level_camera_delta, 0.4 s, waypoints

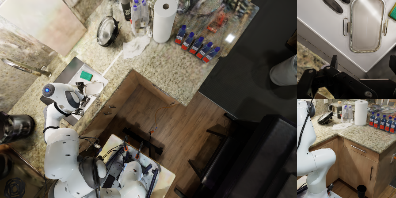R -507 882 146, -2 99 14, -11 -14 98, 84. Camera 1082, -1 99 10, 100 1 0

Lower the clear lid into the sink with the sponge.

R500501500500500500501
